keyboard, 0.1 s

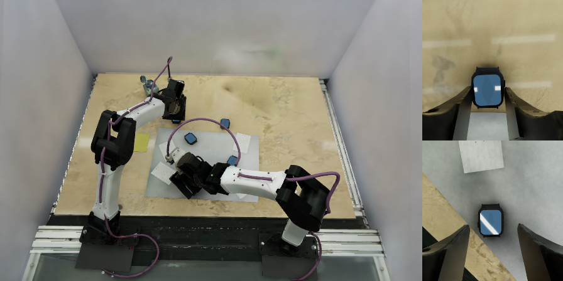R -62 903 347, -47 80 38, 63 0 77, 66. L -134 933 662, 5 83 56, 100 0 -8, 41. Camera 966, 2 86 50, 100 -2 0

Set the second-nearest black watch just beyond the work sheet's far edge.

L> x5
